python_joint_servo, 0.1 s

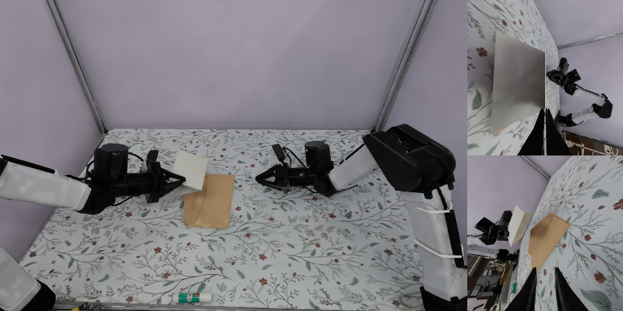R joints 22 131 65 40 -57 39, 404 -73 58, 13 96 -24, 47 -27 -84, 26. L joints -21 92 35 31 37 -62, 332 157 126, 45 -83 -34, -3 -39 92, 1. Camera -175 -7 646, 76 2 -65, 2 -100 -2
right.servo_j([0.392, 2.282, 1.141, 0.693, -0.987, 0.677])
right.gripper.move(0.026)
left.servo_j([-0.375, 1.609, 0.605, 0.548, 0.642, -1.086])
left.gripper.move(0.001)

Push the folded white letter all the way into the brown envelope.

right.servo_j([0.425, 2.249, 1.194, 0.518, -0.988, 0.377])
right.gripper.move(0.032)
left.servo_j([-0.355, 1.574, 0.586, 0.445, 0.631, -1.009])
left.gripper.move(0.000)
